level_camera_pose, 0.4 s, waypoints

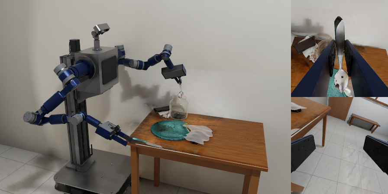R -103 752 1335, 87 38 -31, -21 -26 -94, 86. L 249 565 1885, 40 70 59, 91 -26 -31, 15. Camera 875, 0 34 94, 100 0 0
R474688584587538469479474406086 L562641721540570559591474469015

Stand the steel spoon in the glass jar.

R474688584587538469479473406086 L573640746550550571582500442000
